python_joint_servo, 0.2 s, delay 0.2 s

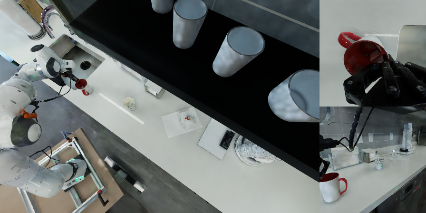R joints 32 26 25 -98 -15 117 43, 395 511 99, -1 -8 -100, -31 95 -7, 6. Camera 593 -266 982, 19 23 -95, 78 -63 0
arm.servo_j([0.551, 0.447, 0.434, -1.704, -0.264, 2.050, 0.748])
arm.gripper.move(0.006)

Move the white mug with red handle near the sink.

arm.servo_j([0.553, 0.422, 0.424, -1.752, -0.291, 2.098, 0.789])
arm.gripper.move(0.000)
